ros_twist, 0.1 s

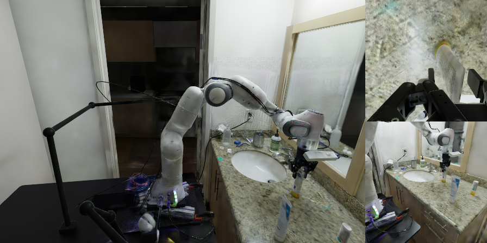R 645 -143 122, 0 0 -100, -100 10 0, 50. Camera -60 -880 704, 13 94 -33, 99 -13 0

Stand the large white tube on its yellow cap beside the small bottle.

twist: {linear: {x: -0.008, y: 0.003, z: 0.007}, angular: {x: 0.00, y: 0.00, z: 0.00}}
gripper: {position: 0.045}
